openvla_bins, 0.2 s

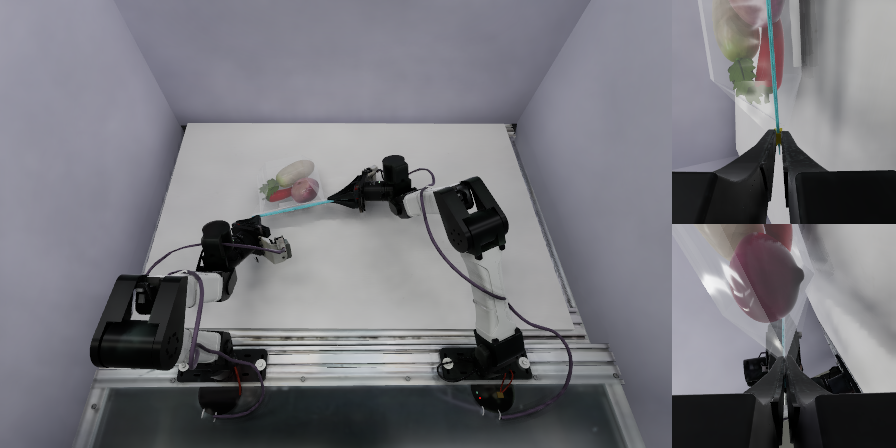R -10 -73 951, -96 -2 30, 15 82 55, 2. L -207 -10 909, 46 -51 73, 11 84 53, 6. Camera 856, 0 -50 -86

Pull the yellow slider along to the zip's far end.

127 128 128 130 128 128 43 126 128 130 128 128 128 61
